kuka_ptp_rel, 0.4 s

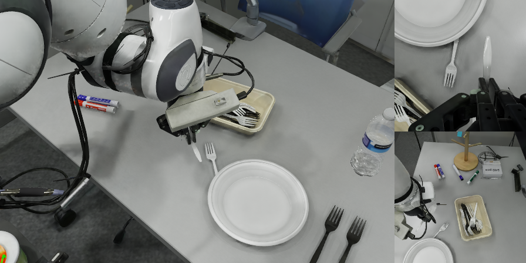R joints -1 20 9 -126 -12 148 -45, 564 70 128, 5 -5 -100, -88 47 -7, 8. Camera 107 -338 841, 50 43 -75, 65 -76 0

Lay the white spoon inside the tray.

PTP_REL {A1 0.14, A2 7.23, A3 1.39, A4 13.03, A5 -2.75, A6 -5.27, A7 -8.88}
GRIP(0.0)
